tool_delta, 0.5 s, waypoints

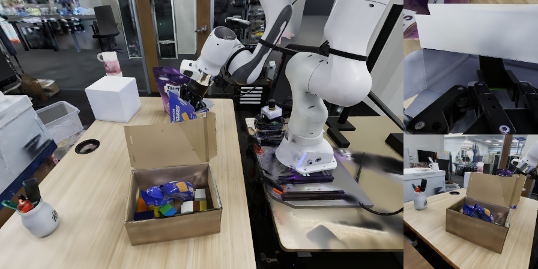R -66 429 740, -40 90 20, 63 42 -65, 29. Camera 537, 0 60 80, 100 0 0

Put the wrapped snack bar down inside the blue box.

R498521494469502505519
